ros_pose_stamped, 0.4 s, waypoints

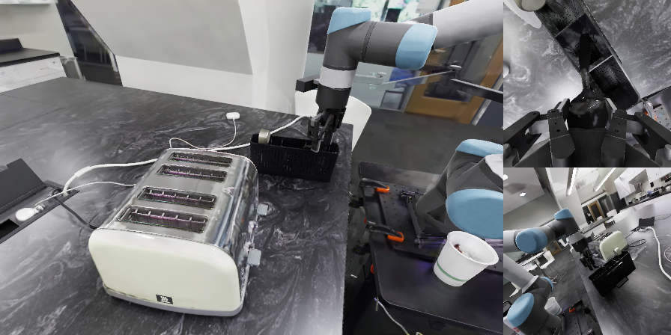R 377 24 147, 0 0 -100, -49 -87 0, 50. Camera 396 632 462, 23 -79 -57, -95 -30 3
pose: {position: {x: 0.3767, y: 0.0242, z: 0.1471}, orientation: {x: -0.968, y: 0.252, z: 0.001, w: 0.000}}
gripper: {position: 0.0500}

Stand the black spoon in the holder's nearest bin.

pose: {position: {x: 0.3822, y: 0.0221, z: 0.2075}, orientation: {x: -0.965, y: 0.250, z: 0.071, w: 0.017}}
gripper: {position: 0.0102}
